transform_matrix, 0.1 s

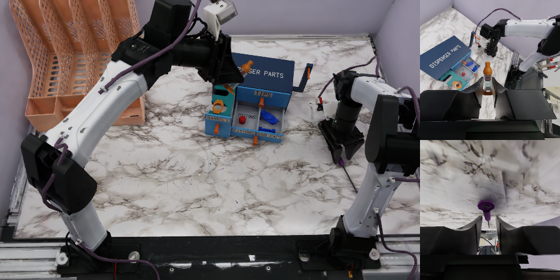R 277 -361 23, -16 -5 -99, 26 -96 0, 36. L 326 -38 329, 21 -91 -36, -84 -36 41, 21. Camera -178 32 917, 50 -1 -87, -2 -100 1
right matrix: 0.950 0.264 -0.165 0.277 0.259 -0.965 -0.050 -0.361 -0.172 0.005 -0.985 0.023; gripper: 0.036
left matrix: 0.504 -0.837 0.215 0.326 -0.216 -0.363 -0.906 -0.038 0.836 0.410 -0.364 0.329; gripper: 0.021

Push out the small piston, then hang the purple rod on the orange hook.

right matrix: 0.949 0.265 -0.169 0.273 0.260 -0.964 -0.049 -0.359 -0.176 0.003 -0.984 0.015; gripper: 0.037
left matrix: 0.504 -0.837 0.215 0.326 -0.216 -0.363 -0.906 -0.038 0.836 0.410 -0.363 0.329; gripper: 0.000
